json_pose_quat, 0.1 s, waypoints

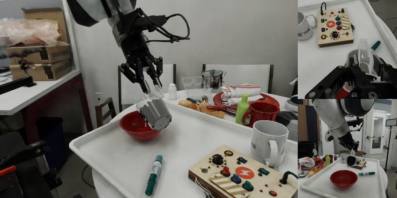R 505 42 206, -16 -69 -70, -97 23 -1, 27. Camera 156 -364 403, 58 71 -39, 76 -65 -6
{"arm": {"position": [0.505, 0.042, 0.206], "rotation": [0.301, 0.572, -0.723, 0.242], "gripper": 0.027}}

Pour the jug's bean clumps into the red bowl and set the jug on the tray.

{"arm": {"position": [0.518, 0.069, 0.196], "rotation": [0.379, 0.553, -0.676, 0.306], "gripper": 0.000}}
